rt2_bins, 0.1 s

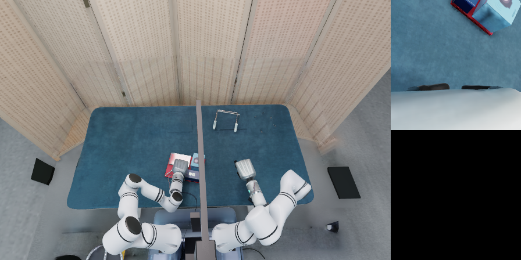R 348 -248 126, 23 35 -91, 90 27 33, 17, tips -13 98 108, -33 119 134, -34 87 88, -48 86 75, -63 84 62. L 368 48 35, -13 -26 -96, 97 -23 -7, 67, tips 11 90 125, 29 147 139, 35 91 91, 42 91 65, 60 93 55. Camera -105 12 1300, 52 -3 -85, -3 -100 1

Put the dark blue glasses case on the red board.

0 128 128 128 128 128 128 200 128 128 128 128 128 128 128 128 128 128 128 128 128 128 128 127 128 134 128 129 128 78 128 128 128 128 128 128 128 128 128 128 128 128 128 128 128
